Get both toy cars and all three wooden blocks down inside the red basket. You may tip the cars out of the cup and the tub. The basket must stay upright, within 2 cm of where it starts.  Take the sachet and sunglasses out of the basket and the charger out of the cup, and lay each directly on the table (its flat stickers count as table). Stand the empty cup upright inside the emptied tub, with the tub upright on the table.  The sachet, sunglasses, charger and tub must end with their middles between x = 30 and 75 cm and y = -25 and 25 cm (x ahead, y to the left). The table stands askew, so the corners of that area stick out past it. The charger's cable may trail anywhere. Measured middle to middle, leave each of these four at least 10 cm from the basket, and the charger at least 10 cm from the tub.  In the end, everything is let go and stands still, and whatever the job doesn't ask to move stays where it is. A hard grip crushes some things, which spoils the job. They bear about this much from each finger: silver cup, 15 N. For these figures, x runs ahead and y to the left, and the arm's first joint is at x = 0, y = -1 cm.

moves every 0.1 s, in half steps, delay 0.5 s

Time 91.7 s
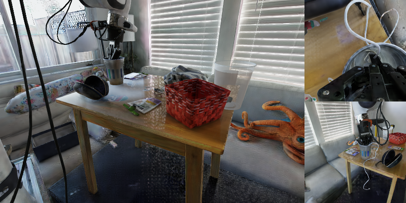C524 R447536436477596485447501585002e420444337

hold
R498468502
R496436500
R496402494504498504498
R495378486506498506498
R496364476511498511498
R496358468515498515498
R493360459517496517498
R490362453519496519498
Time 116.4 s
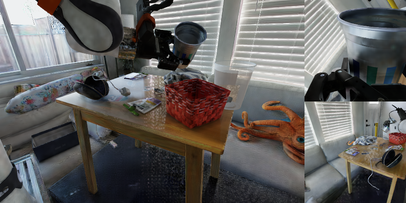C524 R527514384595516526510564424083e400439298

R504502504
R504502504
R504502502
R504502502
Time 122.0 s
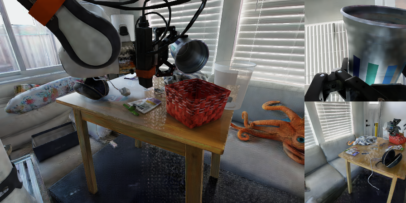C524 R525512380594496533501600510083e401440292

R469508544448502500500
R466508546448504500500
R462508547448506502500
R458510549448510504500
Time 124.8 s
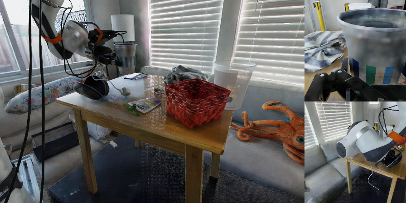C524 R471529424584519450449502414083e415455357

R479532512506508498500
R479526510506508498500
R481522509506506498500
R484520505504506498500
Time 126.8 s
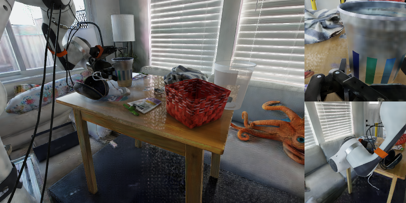C524 R466546430582520446445500416088e416467370

hold
hold
hold
R475494516
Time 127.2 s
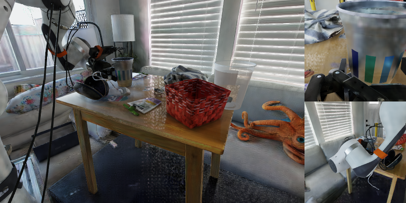C524 R465546430581520446444500417088e416467370

R451488532
R443486538
R434458545
R434432547
R457394535
R478366522
R516358495501502508494
R548354474503502510494
R570390453507502513484
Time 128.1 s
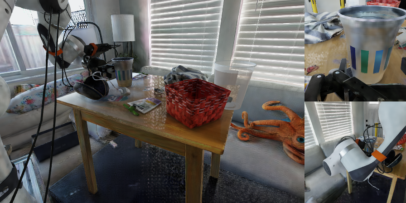C524 R457542434582519446445502417088e412468372

R583428438507502513489
R586466430507500513491
R566490445505496510500
R564500445505494510489
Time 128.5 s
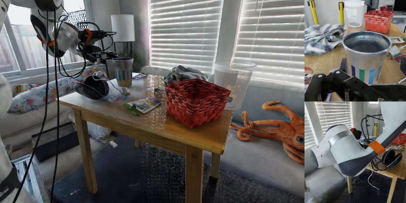C524 R453525437581521444443501418084e410466370

R565502443505494510489
R571502435507496513492
R563498443507496511500
R565496441507496511489
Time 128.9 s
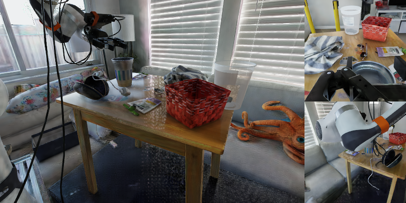C524 R464513430576527441438502421070e413458361

R567496439509496511489
R573500433509496513492
R561500442507494511500
R563500441507496511490
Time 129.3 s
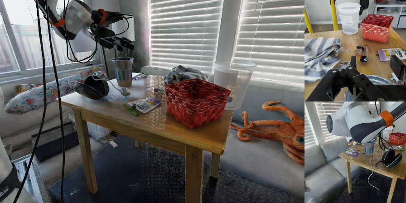C524 R473514423574533441437502423059e416453354

R563500439507496511489
R569500435509496513490
R556500446507494511500
R559498442509496511488
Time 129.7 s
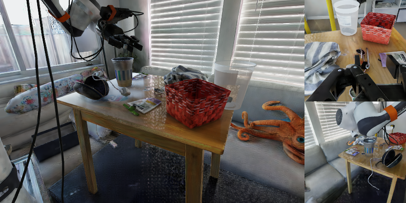C524 R483514416571538441435503424048e417449347

R559498442509496511488
R567500437509496513491
R554500446507496511500
R556498444507496511500
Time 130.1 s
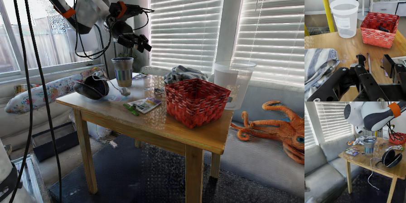C524 R493514408567544441433503426038e418446340

R558498444509496511500
R565496441509496513500
R552498450509494511500
R554496448509496511500
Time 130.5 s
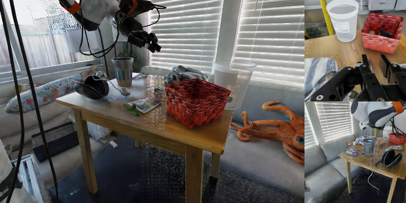C524 R503513400564549441431503428025e418443335

R556494448509496511500
R563494443509496513500
R552496454507494511500
R554494452509496511500
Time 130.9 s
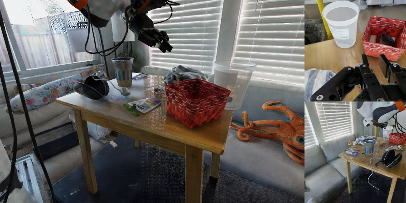C524 R512513393560554442429503430025e418442331

R558494452509496511500
R566492449511496511500
R555490460509496511500
R557492458509496511500
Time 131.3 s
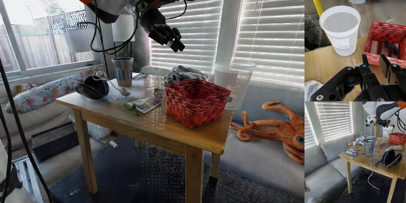C524 R521512385556559443427503432025e419441328

R555496462507496509500
R557498462507494509500
R555502466507494509500
R540502481506494506500
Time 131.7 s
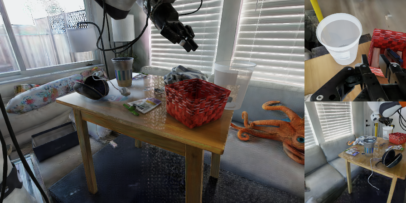C524 R530511377552564444426503433025e420441325

R531512488504494504500
R524520496502492502500
R522526498500492502500
R520526496500492502500
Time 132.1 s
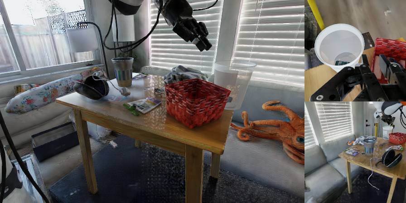C524 R538510370549568446424502435025e421441324

R521526494500492502500
R519524491500492502500
R519522491500492502500
R517522491500492502500
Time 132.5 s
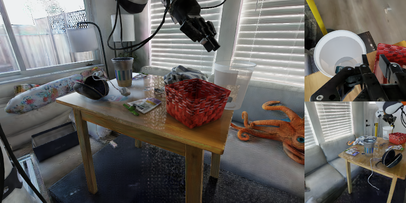C524 R542511367548570447424503435025e422441323

R515518493500492502500
R510514497500492502500
R508510499500492500500
R508508501500490500500
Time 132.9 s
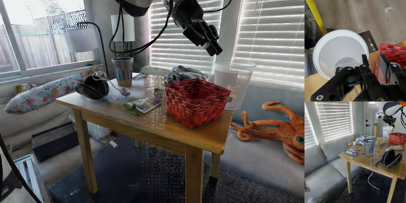C524 R543514366547570447424502436025e424442324

R508508501500490500500
R506508500500492500500
R504504496498494500500
R502500496
